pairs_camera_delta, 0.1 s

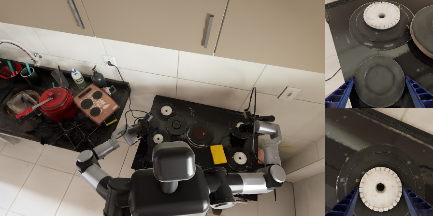R 547 129 1359, -11 0 99, 97 -21 10, 72. L -66 113 1401, 50 -20 84, 77 54 -34, 87. Camera 1251, -2 -52 -85

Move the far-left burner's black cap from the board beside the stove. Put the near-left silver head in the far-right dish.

R: position x=+0 y=-4 z=-8 grip=+12 | L: position x=+1 y=-3 z=-7 rotation rx=-0.6 ry=+0.2 rz=-0.1 grip=+13
